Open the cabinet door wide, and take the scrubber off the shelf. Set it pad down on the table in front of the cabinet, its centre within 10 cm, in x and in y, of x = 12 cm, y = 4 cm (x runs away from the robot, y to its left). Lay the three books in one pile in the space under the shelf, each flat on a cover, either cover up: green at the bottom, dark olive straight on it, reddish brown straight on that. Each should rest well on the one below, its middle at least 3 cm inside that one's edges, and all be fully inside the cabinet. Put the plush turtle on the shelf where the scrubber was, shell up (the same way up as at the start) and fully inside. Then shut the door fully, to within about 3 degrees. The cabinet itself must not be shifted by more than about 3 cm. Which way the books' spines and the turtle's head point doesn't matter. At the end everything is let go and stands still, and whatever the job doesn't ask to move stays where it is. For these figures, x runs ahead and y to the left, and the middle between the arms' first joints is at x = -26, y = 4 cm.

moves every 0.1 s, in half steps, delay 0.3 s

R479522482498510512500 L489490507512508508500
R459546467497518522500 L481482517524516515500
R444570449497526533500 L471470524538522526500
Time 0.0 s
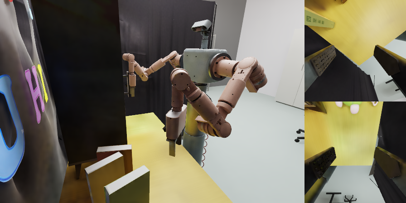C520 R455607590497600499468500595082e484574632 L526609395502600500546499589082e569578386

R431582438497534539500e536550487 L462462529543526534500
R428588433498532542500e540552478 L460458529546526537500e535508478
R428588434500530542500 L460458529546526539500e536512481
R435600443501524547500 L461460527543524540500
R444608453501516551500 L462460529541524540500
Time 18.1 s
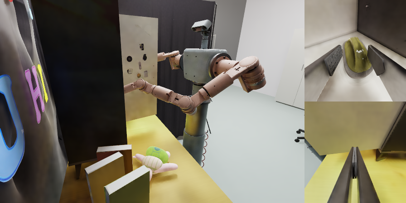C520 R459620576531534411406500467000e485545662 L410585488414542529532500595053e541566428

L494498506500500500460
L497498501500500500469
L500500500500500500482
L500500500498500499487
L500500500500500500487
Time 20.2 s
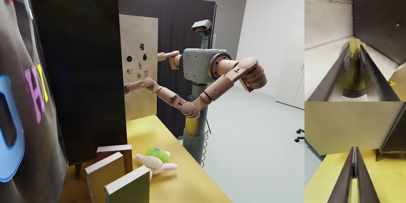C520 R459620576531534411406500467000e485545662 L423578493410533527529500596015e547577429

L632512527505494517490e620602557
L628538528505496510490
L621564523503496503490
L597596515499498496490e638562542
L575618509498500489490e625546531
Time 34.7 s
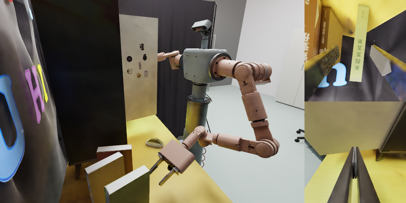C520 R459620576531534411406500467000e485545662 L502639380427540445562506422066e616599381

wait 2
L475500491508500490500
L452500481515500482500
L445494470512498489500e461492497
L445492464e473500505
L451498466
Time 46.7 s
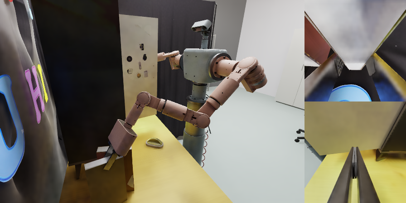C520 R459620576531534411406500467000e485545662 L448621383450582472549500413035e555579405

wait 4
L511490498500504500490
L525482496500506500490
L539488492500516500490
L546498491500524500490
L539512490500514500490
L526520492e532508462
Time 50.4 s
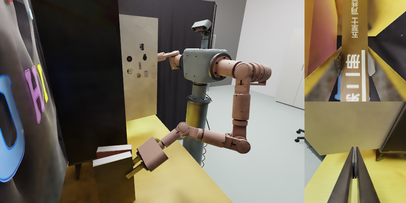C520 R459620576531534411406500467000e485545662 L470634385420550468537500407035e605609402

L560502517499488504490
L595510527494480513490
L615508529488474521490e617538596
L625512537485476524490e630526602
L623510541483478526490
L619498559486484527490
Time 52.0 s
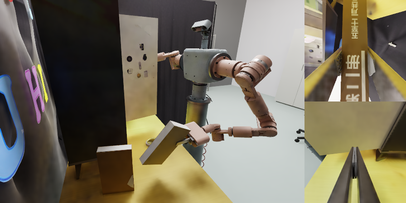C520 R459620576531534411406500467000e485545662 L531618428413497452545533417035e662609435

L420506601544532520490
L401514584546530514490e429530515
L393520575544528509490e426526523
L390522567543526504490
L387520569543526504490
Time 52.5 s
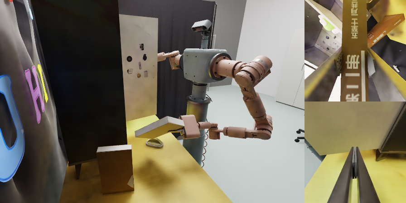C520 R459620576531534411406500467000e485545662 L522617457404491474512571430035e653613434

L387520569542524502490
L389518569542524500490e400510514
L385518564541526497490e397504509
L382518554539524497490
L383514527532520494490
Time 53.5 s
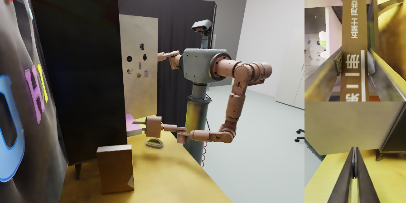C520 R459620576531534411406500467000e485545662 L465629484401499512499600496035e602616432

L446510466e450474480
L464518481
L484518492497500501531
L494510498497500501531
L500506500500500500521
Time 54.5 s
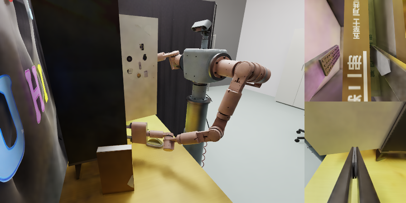C520 R459620576531534411406500467000e485545662 L444633473402502517502600500064e583608424

L565494544501500490500
L550482556501500485500
L521472560505500485494
L497460564507498486494
L470474532508498490500e496490596
L453486503510498495500e456486516
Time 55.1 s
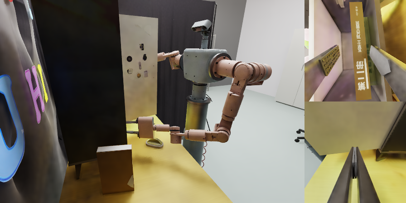C520 R459620576531534411406500467000e485545662 L456630483402509518508599494063e597615434

L441494481
L438496478
L440496477e427476449
L442496478e427472443
L465496484
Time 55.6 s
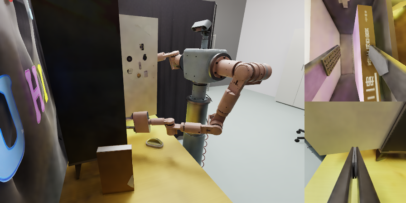C520 R459620576531534411406500467000e485545662 L446625486402514517514599499060e593613447

L487496494
hold
hold
hold
hold
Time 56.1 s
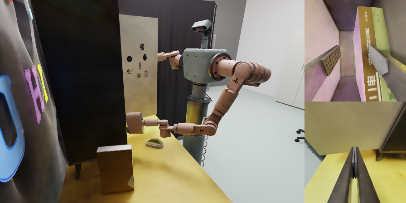C520 R459620576531534411406500467000e485545662 L437625483402513517513599497060e583610440

L533500497
L566500493
L597514472492500497500
L612520452479500495500e593530422
L599534422461502491500e561508362
L578542404444508489500
L564540389438508489500
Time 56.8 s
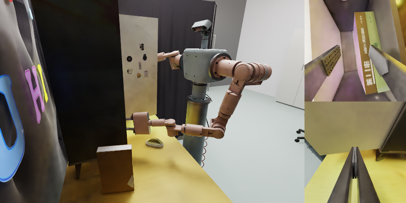C520 R459620576531534411406500467000e485545662 L451625479402514516513599489060e595614437

L560536381434508490500
L554530381434510490500
L553526379433512491500e530452396
L550518375433512491500e536452409
L552518376436510490500
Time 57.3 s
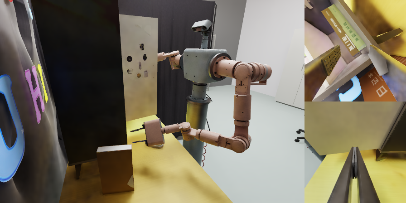C520 R459620576531534411406500467000e485545662 L470634453405530510519577439060e604609402

L549510371434510490506
L547504370434510490506
L538502392446508492505e531452447
L530500413456506491500e535470468
L520502456480502495500
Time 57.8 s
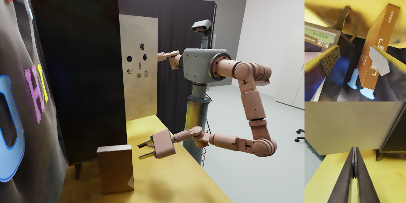C520 R459620576531534411406500467000e485545662 L483638422409541498514526404064e610595378

L506500487
hold
hold
hold
L472504496501502492500
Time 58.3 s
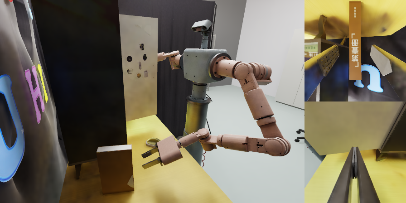C520 R459620576531534411406500467000e485545662 L488638407410543490511500401068e614588370

L443508495501502484500
L429496492501500492500e440502515
L428488494e457518525
L436498497
L438496495
L463496498500500500460
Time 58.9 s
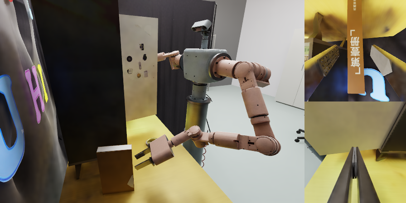C520 R459620576531534411406500467000e485545662 L478639406414549491510499400068e605587371

L489496500500500500460e498512512
L497498501500500500460e505514510
L499502502503498499464
L500500500500500500464
L500500500500500500464
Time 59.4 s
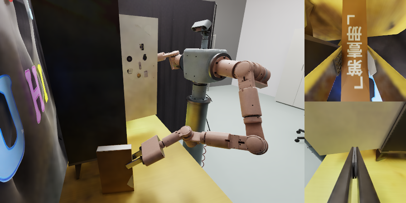C520 R459620576531534411406500467000e485545662 L468638405414550491510499401037e599589375

L500480500
L500460500
L498470499e503500499
L499488497e506508506
hold
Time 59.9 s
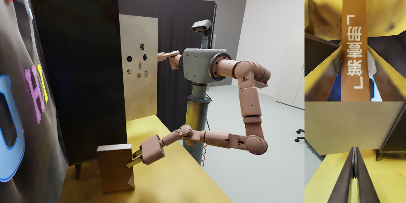C520 R459620576531534411406500467000e485545662 L469638406414550491511500401037e598589375

hold
hold
hold
hold
L529504502499496502490
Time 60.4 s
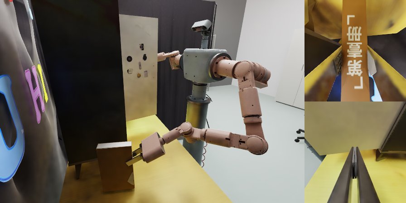C520 R459620576531534411406500467000e485545662 L469634405414550491510500401037e599589374

L561510502500490506490
L590514502498488518490
L607512497496486528490
L616508509496486535490e659564579
L617504522498486537490e654552594
L612498554507488534490
L604490579514492532490
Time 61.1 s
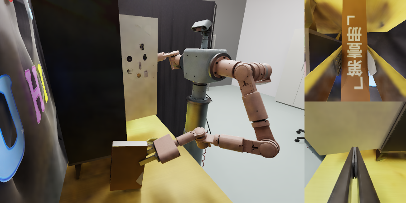C520 R459620576531534411406500467000e485545662 L487633405408534481521502402037e621599383

L584482599523496525490
L569476613527500520490
L556472619536504519490
L549472621538504519490
L525472623545508518490e518518576
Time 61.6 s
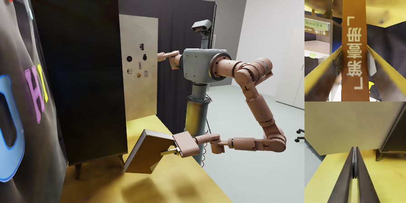C520 R459620576531534411406500467000e485545662 L511629423403508476525523406037e647608404

L502472628553512518490e506520580
L469476618559514514490
L442478611562518511490
L414480595563520507490e442524558
L399486583561520502490e435522560
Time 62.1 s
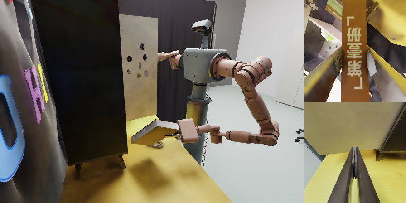C520 R459620576531534411406500467000e485545662 L518623455401501485512564424037e651612421

L390488572558518497490
L385486568559518495490
L382488552553518495490
L377490536542516496490e397502521
L381492507526510498490e401496510
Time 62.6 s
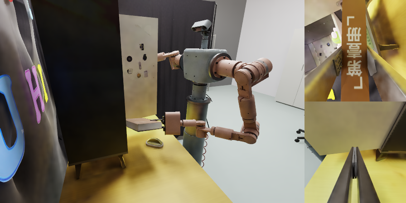C520 R459620576531534411406500467000e485545662 L495620478400503504501596471037e633618432

L390494487517508500490
L396498470506506500490
L398500458
L407502457497502503490
L415500460496502505490
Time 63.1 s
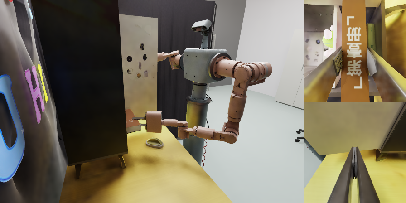C520 R459620576531534411406500467000e485545662 L465620483401503516503600501037e607617433

L440510471492502504490
L463516485495500502490
L483516494497500501531
L494510498497500501531
L500504500500500500522
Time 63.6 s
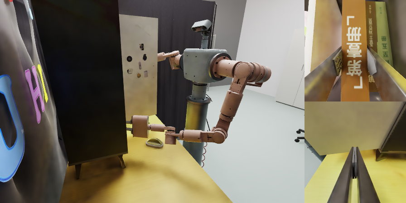C520 R459620576531534411406500467000e485545662 L446622474402502517502600501037e587610423

hold
hold
hold
hold
L532502511499500497500
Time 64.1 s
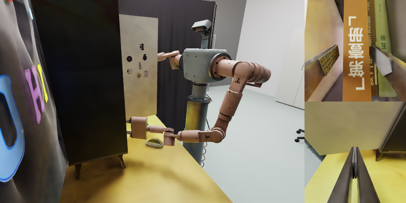C520 R459620576531534411406500467000e485545662 L444624473402501517501600500067e585610423

L564502522498500495500
L563494543501500490500
L550480558503500486500
L521464567507500486493
L499456570507498486493
L470470536510498491500
L451488500505502498500e439482474
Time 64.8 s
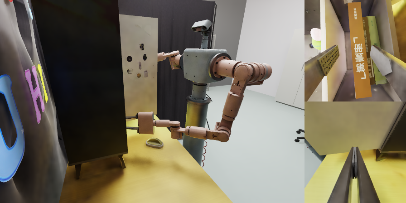C520 R459620576531534411406500467000e485545662 L456621482402509517508599493066e598616435

L440498477e435478461
L437496474
L440494477
L441494480
L466496488e464482483
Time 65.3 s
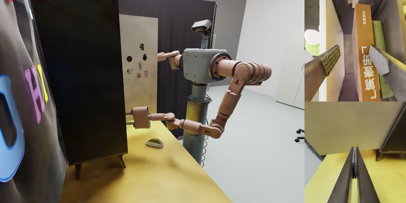C520 R459620576531534411406500467000e485545662 L446617486403514518514599498062e589613438

L489496496e481490481
hold
hold
hold
hold
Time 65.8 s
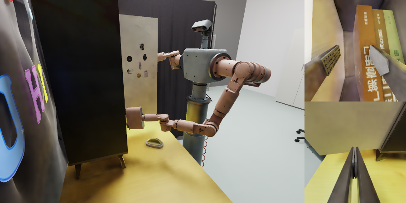C520 R459620576531534411406500467000e485545662 L437616483403513518513599498062e580609436

R516500484 L534502499
R532498469502502501500 L570504499
R551498452 L600518475501496498500
R560498445 L615522449501494498500
R558498442 L597530417501490498500e601524446
R555498441500502500500 L576536391501486498500
R545498444500504500500 L564536378499486497500
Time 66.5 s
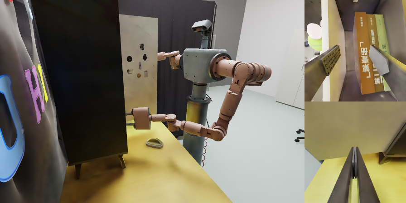C520 R465620570530535411405499467000e486543665 L449615481402513517512599497062e590613432

R534500451500504500500 L559534381499486497500
R528500450500506500500 L556530376499484497500
R527500448500506500500 L554528375499484497500
R524498443500506500500 L551526372499482496500
R522498442 L549526371498482495500
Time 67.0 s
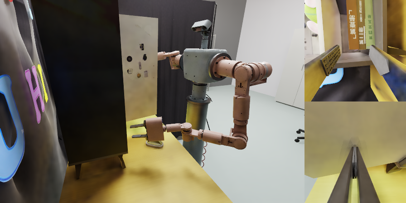C520 R479620554528535410404499470000e486541666 L470623451401514504514599500062e615616418

R521498429500506500500 L539520393499484496500
R520500414500508500500 L530516413499486497500
R513500403499512497500 L516508453501492498500
R508498399498514499500 L505504485e503494486
R498498397500518500500
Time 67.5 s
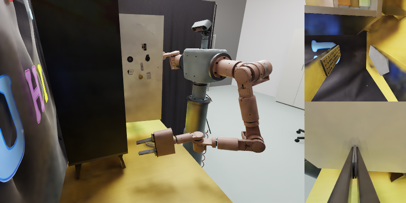C520 R484620538522535409403499476000e484542661 L481629421402517488517599502062e629614409

R491498397500520500500
R481500402500526500500
R474500404499530497500
R465500412499532497500
R461500417500534500500
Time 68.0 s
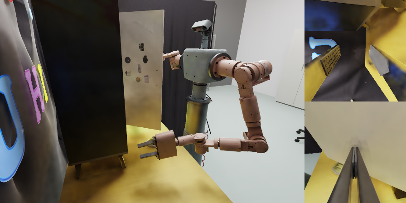C520 R482620512506535407400499493000e479550647 L483630417403518486517598502062e631613407

R459500424500536500500
R457500430499538497500
R457500442499532497500
R462500451498526499500
R459500458500526500500
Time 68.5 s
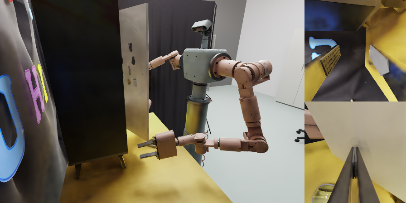C520 R472620493480535409402499521000e481565634 L483630417403518486517598502062e631613407

R459500460499526497500
R460498463498524499500 Le498496489
R463500466500522500500 Le496496486
R482500479501512498500
R496500492
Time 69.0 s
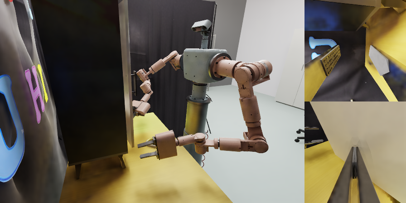C520 R459620480455535418412499548000e487579618 L483630417403518486517598503062e631613407

Re506510500
Re506510500
hold
hold
R499500497
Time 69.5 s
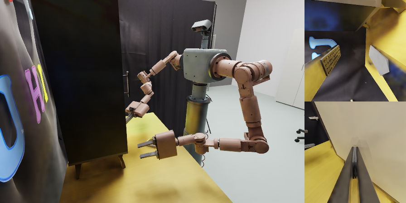C520 R455620476449535421416500554000e490582611 L483630417402518487517598503062e630612406

R497500497
R496500499
R496500499
R495498496
R495498496
R495500496
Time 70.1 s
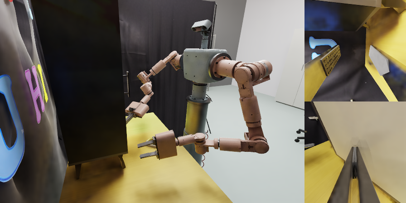C520 R455620476449535422416500555000e491583611 L483630417402518487517598503062e630612405

R500500500
R500500500
hold
hold
hold
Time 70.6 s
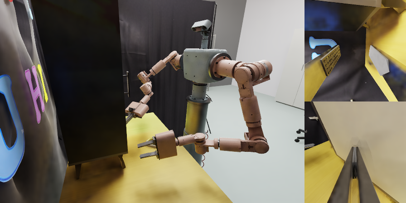C520 R455620476449535421416500554000e491583612 L483630417402518487517598503062e630612405

R509500529497498501515
R520502558495498502515
R525508581494498504527
R529510588494496504520
R524510583495496502522
R524510578495498502516
R512508544499500504505
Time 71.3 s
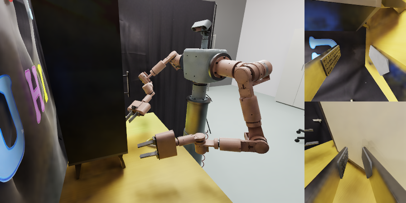C520 R459620487450531419415500553031e493586623 L483630417402518487517598503062e630612405

R503508516
hold
hold
hold
hold
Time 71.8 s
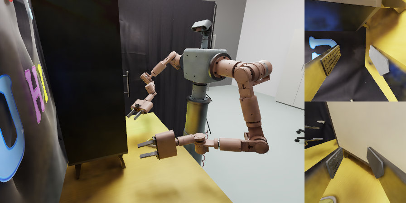C520 R463621499451528417414500551050e497588637 L483630417402518487517598503062e630612405

hold
hold
hold
hold
hold
